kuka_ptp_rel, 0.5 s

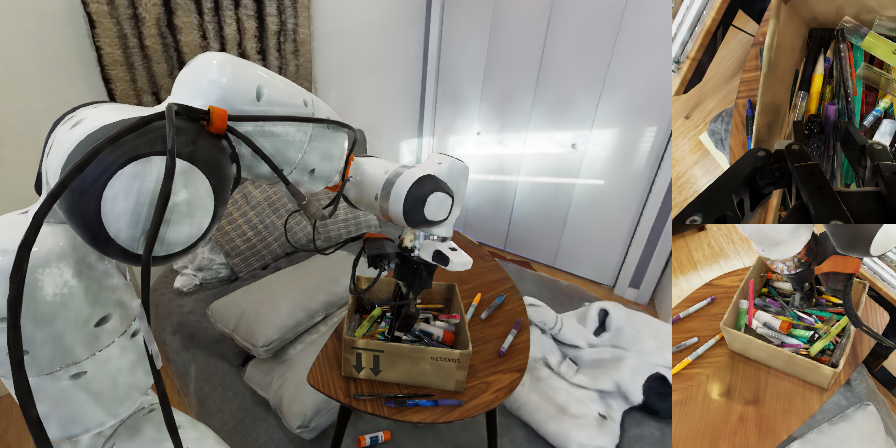R joints 8 -3 -24 -122 -1 100 44, 411 -125 85, -37 9 -93, 81 53 -27, 27. Camera -60 -333 586, 73 52 -45, 57 -82 -3

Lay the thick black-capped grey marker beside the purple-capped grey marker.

PTP_REL {A1 -0.04, A2 0.12, A3 -0.31, A4 -1.13, A5 0.40, A6 1.05, A7 0.08}
